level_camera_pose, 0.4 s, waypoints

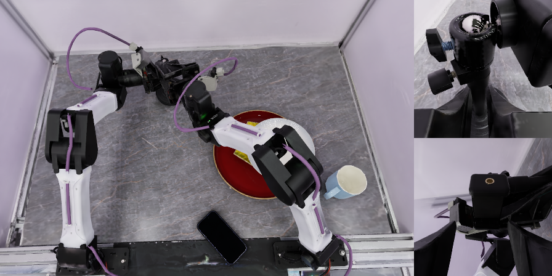R -138 661 492, -43 11 90, 1 99 -12, 68. L -135 761 545, 97 6 23, 23 -1 -97, 15. Camera 848, -1 92 39, 100 1 0
R466665373457511590501599488068 L466690386597506523523499403015

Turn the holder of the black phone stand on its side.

R464667376457514589503599485068 L466691386597506523523497403000
